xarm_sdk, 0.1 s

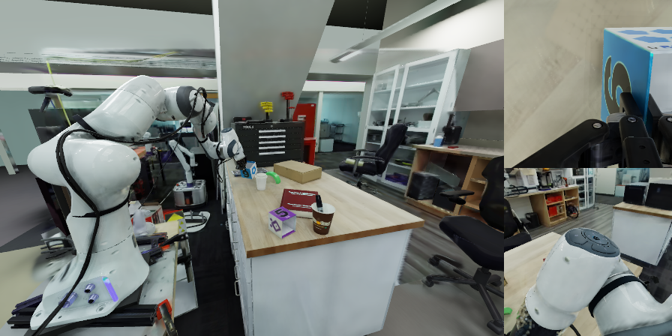R 582 603 112, 41 36 -84, 65 53 54, 8. Camera 214 -476 455, 35 89 -28, 93 -37 -2
arm.set_servo_cartesian([582.5, 603.3, 112.0, 147.0, -1.4, 129.8])
arm.set_gripper_position(76)

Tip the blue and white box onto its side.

arm.set_servo_cartesian([562.7, 584.7, 114.7, 146.8, -0.8, 144.3])
arm.set_gripper_position(80)
